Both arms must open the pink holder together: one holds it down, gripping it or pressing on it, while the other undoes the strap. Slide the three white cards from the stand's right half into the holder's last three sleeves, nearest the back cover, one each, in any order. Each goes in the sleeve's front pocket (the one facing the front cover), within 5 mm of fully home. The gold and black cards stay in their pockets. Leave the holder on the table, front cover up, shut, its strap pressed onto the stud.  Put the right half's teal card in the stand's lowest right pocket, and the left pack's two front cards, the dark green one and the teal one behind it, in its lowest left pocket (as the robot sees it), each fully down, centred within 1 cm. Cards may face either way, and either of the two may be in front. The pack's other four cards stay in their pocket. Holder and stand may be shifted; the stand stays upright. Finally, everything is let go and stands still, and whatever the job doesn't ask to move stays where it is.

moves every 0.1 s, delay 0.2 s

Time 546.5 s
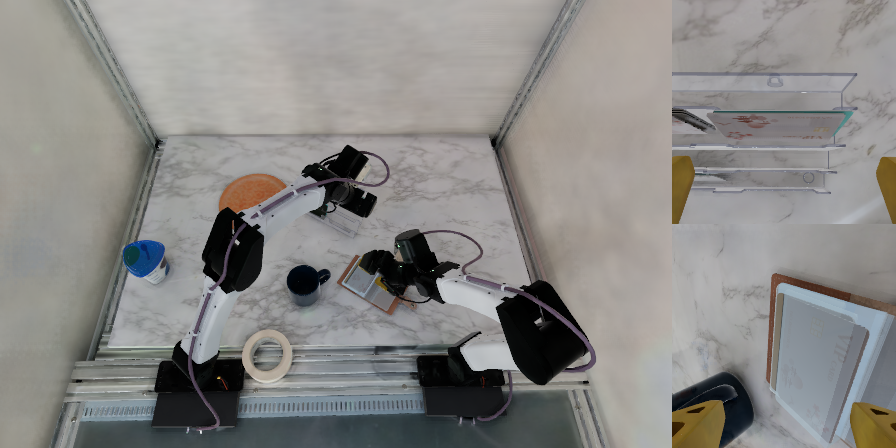C559 R526728352440574531567567468063 L516711401526586545586500449092

R498505495496499499500
R500511492495499499500
R499513492496499499500
R499512493496499499500
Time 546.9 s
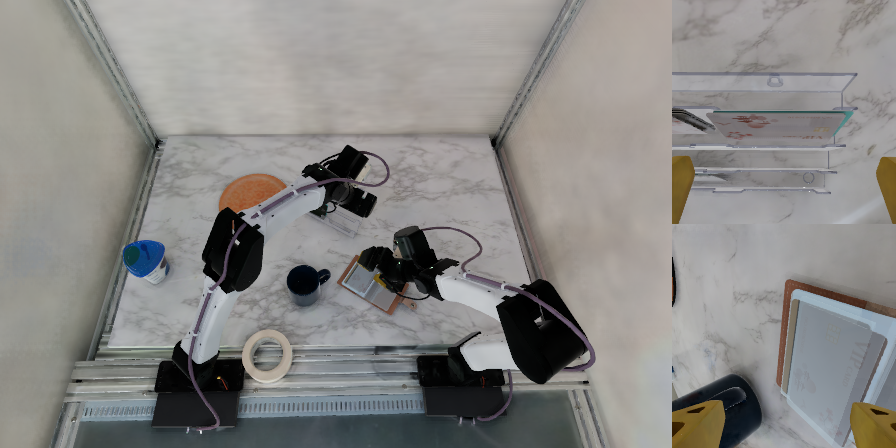C559 R525727353440574532567568469063 L516711401526586544586501449092

R499510494497499500500
R498508494
R497508495
R496509495497499500500
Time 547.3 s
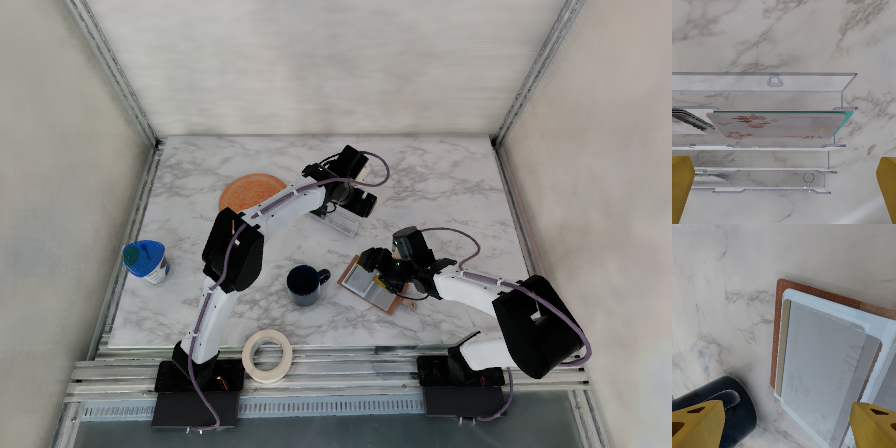C559 R525728353440574531567567468063 L516711401526586544586501449092

R496509496497500500500
R496508497
R496508497
R497508497497500499500
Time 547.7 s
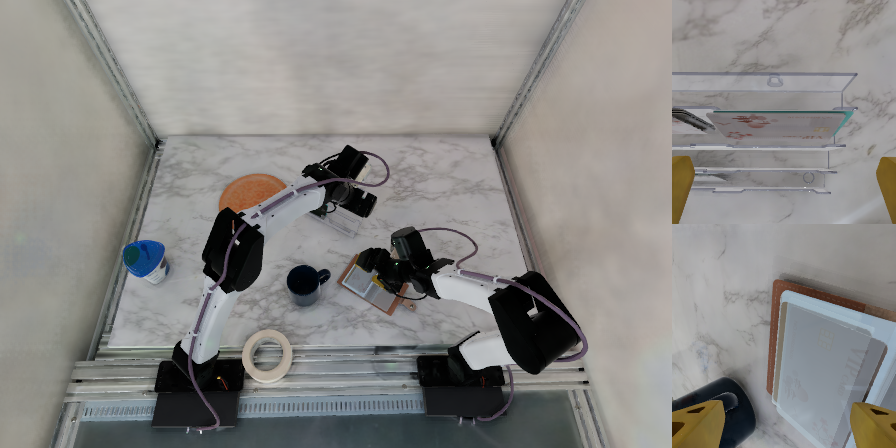C559 R524729353440574531567567469063 L516711401526586544586501449092

R497507497497500499500
R498506497497501499500
R499504498
R499504498
